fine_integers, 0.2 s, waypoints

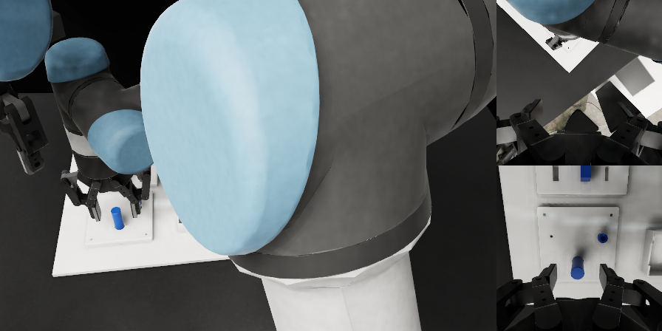R 433 184 59, -1 0 -100, 7 -100 0, 51. L 330 251 295, -1 2 -100, -68 -73 -1, 85. Camera -119 4 697, 71 -5 -70, -6 -100 1
43347,18449,5885,31394,1154,-79,5143,33022,25145,29495,-29082,11513,196,8491

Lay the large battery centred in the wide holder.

43413,18533,8612,31381,1154,27,8500,33018,25146,29489,-29082,11513,198,8493
